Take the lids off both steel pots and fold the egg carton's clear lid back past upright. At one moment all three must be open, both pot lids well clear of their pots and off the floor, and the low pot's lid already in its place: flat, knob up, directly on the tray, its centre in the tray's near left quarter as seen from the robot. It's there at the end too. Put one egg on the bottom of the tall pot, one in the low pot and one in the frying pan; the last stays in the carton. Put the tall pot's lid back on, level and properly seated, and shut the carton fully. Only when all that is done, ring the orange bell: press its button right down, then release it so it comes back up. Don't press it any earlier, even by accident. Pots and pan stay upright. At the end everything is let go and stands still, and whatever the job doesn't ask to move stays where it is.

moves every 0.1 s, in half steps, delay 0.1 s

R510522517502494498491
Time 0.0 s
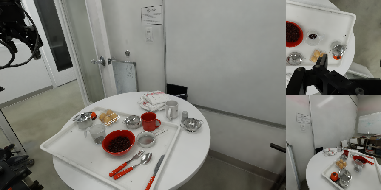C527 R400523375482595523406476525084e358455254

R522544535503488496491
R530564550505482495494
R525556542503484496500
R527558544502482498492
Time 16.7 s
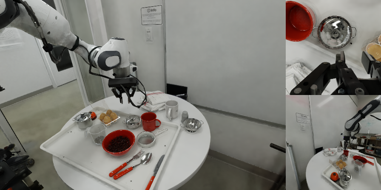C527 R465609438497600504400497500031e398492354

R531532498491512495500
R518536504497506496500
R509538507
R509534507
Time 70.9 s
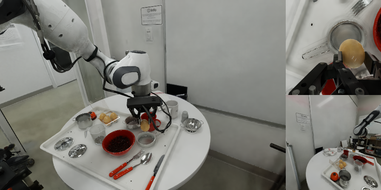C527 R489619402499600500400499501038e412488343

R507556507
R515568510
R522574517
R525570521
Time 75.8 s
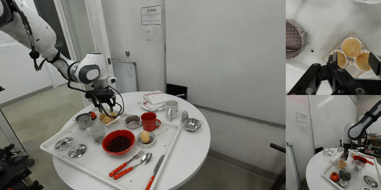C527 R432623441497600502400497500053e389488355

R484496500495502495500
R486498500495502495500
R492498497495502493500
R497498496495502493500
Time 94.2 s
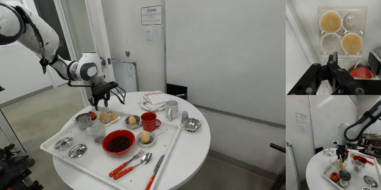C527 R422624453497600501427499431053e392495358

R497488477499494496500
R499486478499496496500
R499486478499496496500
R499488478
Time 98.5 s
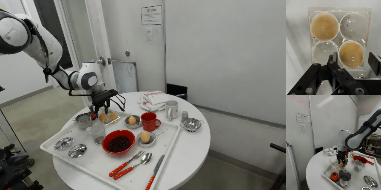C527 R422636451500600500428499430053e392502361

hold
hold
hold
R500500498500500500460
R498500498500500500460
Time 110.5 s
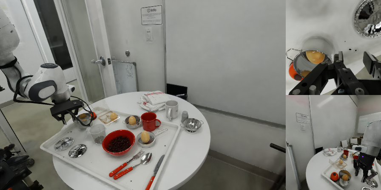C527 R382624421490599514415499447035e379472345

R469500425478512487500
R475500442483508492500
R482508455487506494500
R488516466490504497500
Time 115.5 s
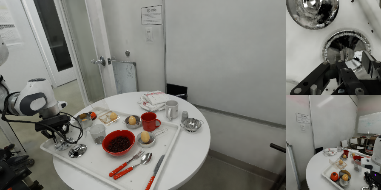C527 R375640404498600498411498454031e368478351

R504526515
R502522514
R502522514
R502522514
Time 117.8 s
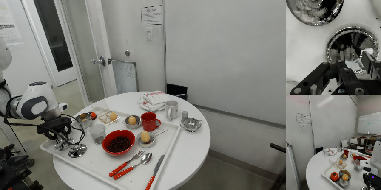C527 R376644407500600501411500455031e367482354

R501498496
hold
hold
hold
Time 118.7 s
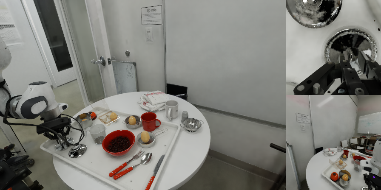C527 R376644406500600500411500455015e367481353

R502502502500500500489
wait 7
R500500502
R499496504
R500482502
R500470502
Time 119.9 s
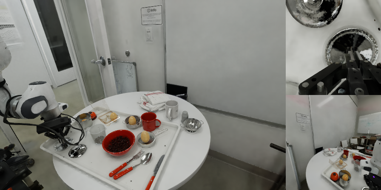C527 R376643406500600500411500455002e367480353

R500426502
R500384500
R511370526
R520370547
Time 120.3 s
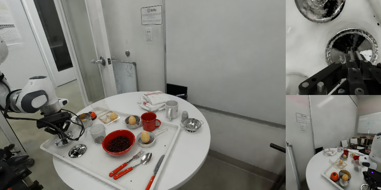C527 R377636409499600500411499455002e367476350

R528410562
R535450573
R538486582
R526508560
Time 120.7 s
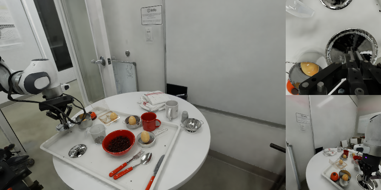C527 R381620418498600500411499454002e368469343

R530520566
R533524575
R535524583
R531522573
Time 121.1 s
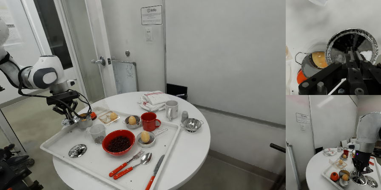C527 R386619428498600500410499455002e370473347

R528522566
R522522559
R519520553
R516518548
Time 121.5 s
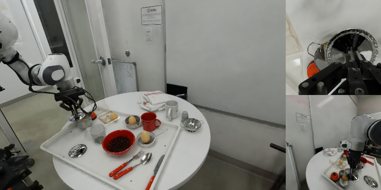C527 R390620436499600500410499456002e371477351

R513518542
R511518536
R510518532
R509518527
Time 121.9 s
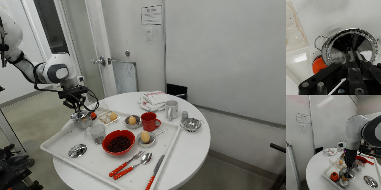C527 R392620441499600500410499456002e372480353

R509518527
R509518527
R505518521
R502518516
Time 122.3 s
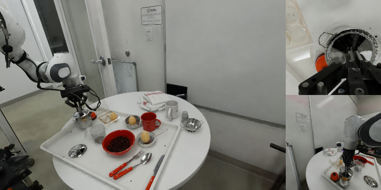C527 R393620444499600500410499456002e372482354

R501518510
R499516508
R499516508
R499516508
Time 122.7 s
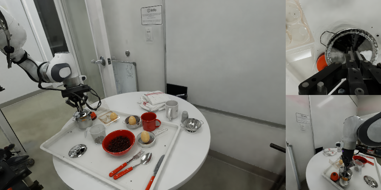C527 R393620444499600500410499456002e372483355

R499514506
R497512506
R497506504
R497500504
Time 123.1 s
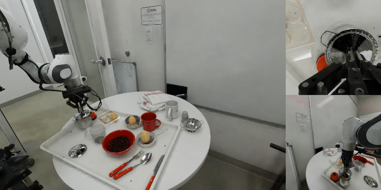C527 R393622445500600499411500455002e372484355

hold
hold
hold
hold
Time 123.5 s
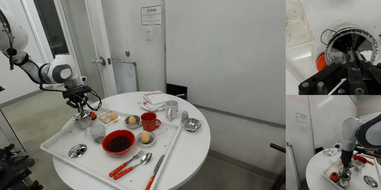C527 R393622445500600500411500455002e373484356

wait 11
R499506496
R499514496
R499514496
R500518498
R502524498
R502526500
R502530502
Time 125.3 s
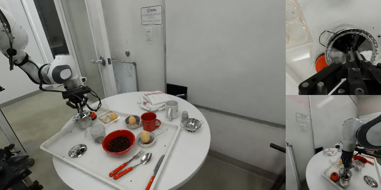C527 R392623444499600499411499455002e373485356

R503534504
R503534504
R503528506
R503524506
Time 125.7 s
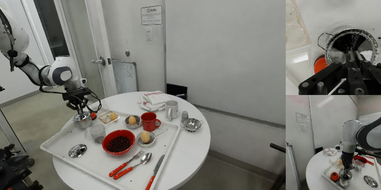C527 R392625444499600499411499455002e373485356

R503518508
R503516508
R503516508
R503516508
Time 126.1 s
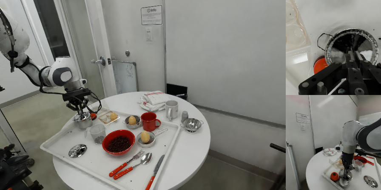C527 R392625444499600499411499455002e373486357

R503516506
R503512506
R501506506
R501504506
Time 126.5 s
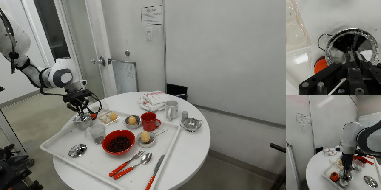C527 R393627444500600500411500455002e373487357

R501504506
R499504504
hold
hold
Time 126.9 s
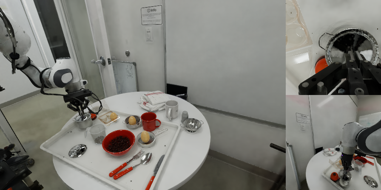C527 R393627445500600500411500455002e373487357

hold
hold
R498502498500500502527
R498502498500500502527
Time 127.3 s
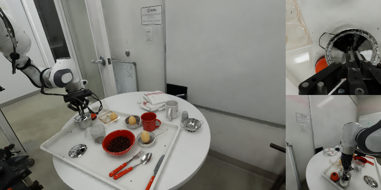C527 R393627445500600500411500455004e373487357

R498500498500500502525
R500496502500500500516
R499492504500500500508
R499490504
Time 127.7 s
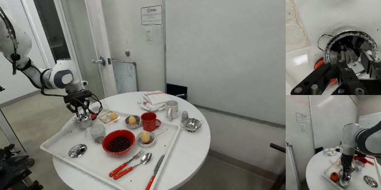C527 R393628445500600500411500455029e373488358

R500494500
R498496498
R499496496
R499496496
R499496496
R499496496
R502454502502496502500
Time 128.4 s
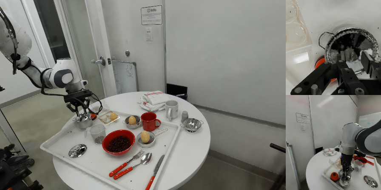C527 R393628445500600500411499455029e373487357

R503412508505494505500
R507378523513488510492
R512358534518482515492
R516386546520480517487
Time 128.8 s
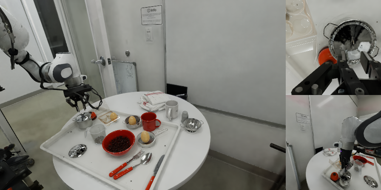C527 R393615450497600505413500451021e375483354

R519422557520480517493
R518456563518482515495
R518488575516482514495
R519506589516482514495
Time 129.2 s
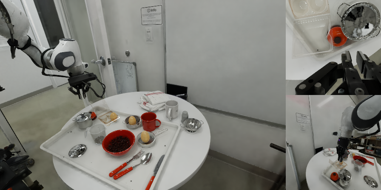C527 R396604458489598514417499444013e380479351

R520518595517484512500
R523524604517484512494
R524528608517484512494
R524526608517484512500
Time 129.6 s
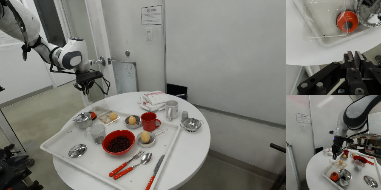C527 R398603469482596520422498437004e385486355

R525546602517486512500
R524564592515488512500
R519560567511492508500
R514570548507496505490
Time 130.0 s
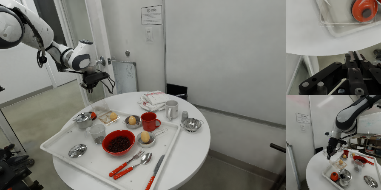C527 R401609482475594525427499431002e390499360

R508568531506498503497
R505562523
R506554517
R508548513
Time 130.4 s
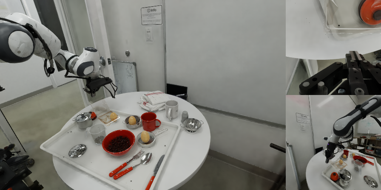C527 R401617484474593524428498430000e391507363

R511540511
R511536511506502501500
R511526511506502501500
R511524509506502501500
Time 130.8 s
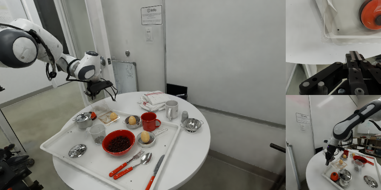C527 R401622483473593524429497430000e392511364

R511522508506502499500
R509524505506502499500
R510526501506502499500
R508524501506502499500
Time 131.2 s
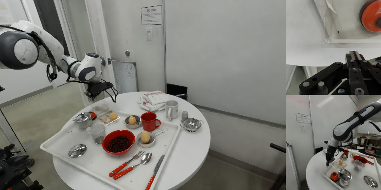C527 R401624483473593524428497430000e392512364

R508518501506502499500
R508514501506502501500
R508512501
R508510501
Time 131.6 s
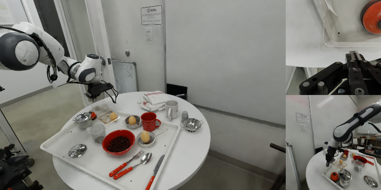C527 R401625483473593525428498430000e392513364

R508512501
R506510499
R502508498
hold
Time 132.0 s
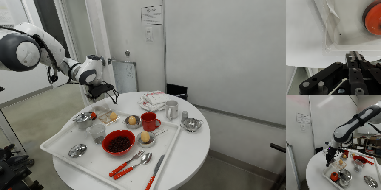C527 R402626483473593527428499431000e393513364

hold
hold
hold
hold
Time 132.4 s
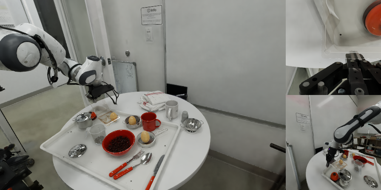C527 R402626483473592527428499431000e393513364

hold
R516476484
R532454470
R545432451493500493500
R552416438487498488500
R554414424477498479500
R556418413465498471500
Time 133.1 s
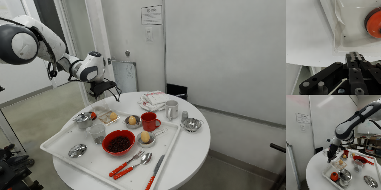C527 R409619480476593527428501431000e394506362

R559440405462500469500
R563460403464502469500
R551478420471504476500
R550486424475504479500
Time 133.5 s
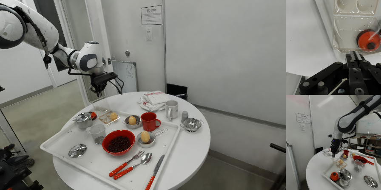C527 R418610469488599512429500429000e392497359

R552488426476504481500
R524470457491504493500
R493452489503504504500
R475456507509504509500
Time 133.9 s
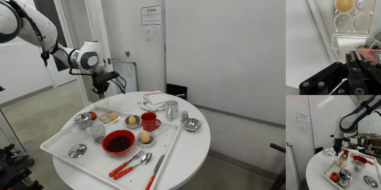C527 R423610464492599508429500429000e391494358

R468468516511504511500
R472484514511502511500
R478496511509502509500
R485498510507500509500
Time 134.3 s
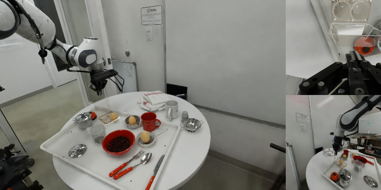C527 R418606467486598514428500430000e392492357

R487498510507500507500
R488498513507500507500
R488500513507502507500
R489502511505502505500
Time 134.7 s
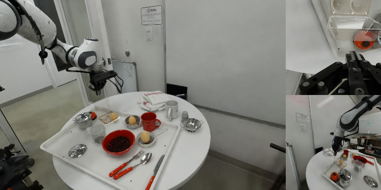C527 R416606469483597517428499430000e393492356

R493502507
R497502506
hold
hold
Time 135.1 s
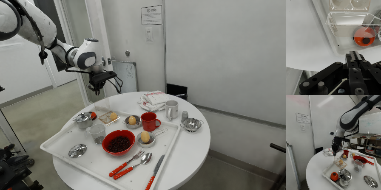C527 R415606469482597518428500431000e393492356

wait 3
R492526513505502505500
R484552526509502509500
R499562508496502497500
R520562488484500486500
